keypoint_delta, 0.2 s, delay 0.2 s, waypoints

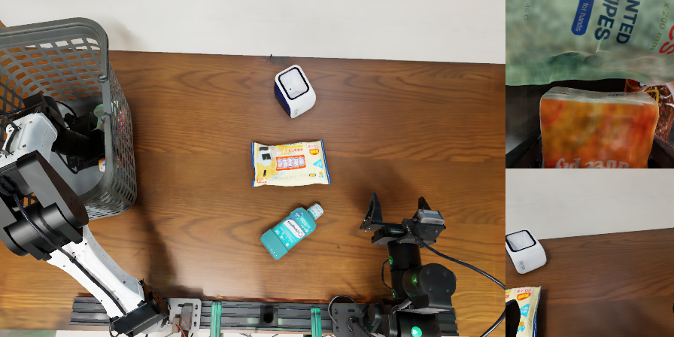R 313 630 165, 9 9 99, 100 3 -9, 97. L -375 770 320, 23 96 16, 92 -27 28, 59. Camera 819, 1 94 35, 100 -1 0

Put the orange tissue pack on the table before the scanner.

R500500500500499500500499500 L500496501491502499509498505
